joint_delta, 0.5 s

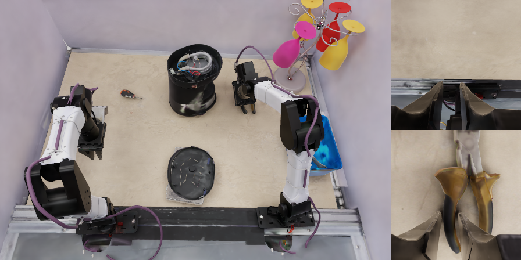R joints 15 123 88 -26 11 5, 475 -206 19, 50 -5 -86, 8 -99 11, 23. L joints 9 83 65 -73 1 8, 202 338 118, -1 0 -100, -1 -100 0, 19. Camera -146 61 956, 46 -6 -88, -4 -100 5

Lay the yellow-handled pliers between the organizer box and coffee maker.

R512411473436482472477 L500500500500500500501
